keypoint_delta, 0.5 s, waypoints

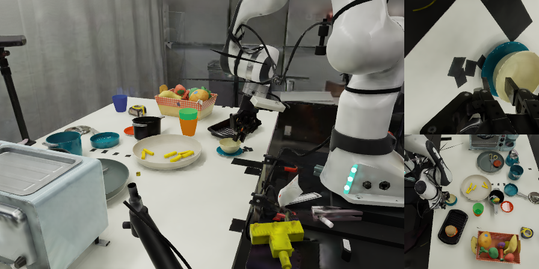R 140 456 1071, -28 95 -14, -84 -32 -44, 28. Camera 503, 0 38 93, 100 0 0

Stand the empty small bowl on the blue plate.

R506431500496498496504500500
